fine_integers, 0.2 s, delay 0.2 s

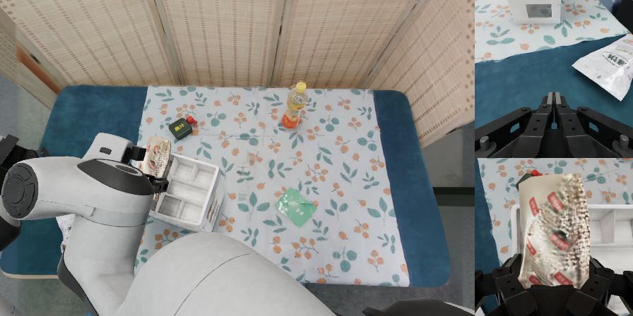R 428 189 261, 37 -16 -92, -36 -93 2, 75. L 508 539 97, -24 -67 -71, -94 34 0, 2. Camera 203 -28 869, 40 -1 -92, -5 -100 -1
42816,18855,26118,29358,-5351,6105,7528,50840,53913,9732,13954,-19952,5813,152

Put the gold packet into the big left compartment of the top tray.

42649,18776,25201,29782,-5125,5436,8500,50846,53903,9732,13959,-19948,5803,1
